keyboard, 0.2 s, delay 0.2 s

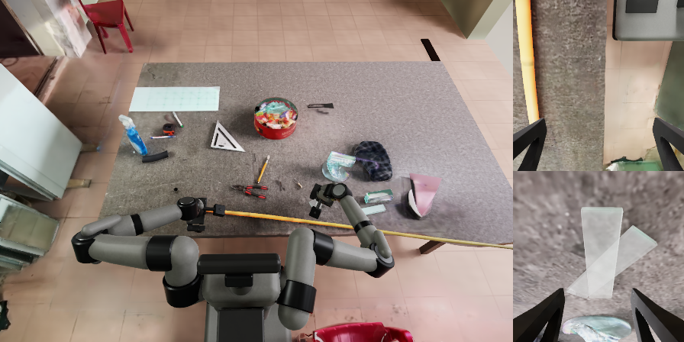R 312 1207 616, 16 95 27, -88 1 47, 55. L -222 1117 468, -1 100 -2, 2 -2 -100, 89. Camera 1256, 1 84 53, 100 -1 0

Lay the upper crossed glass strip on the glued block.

R> f7 x7
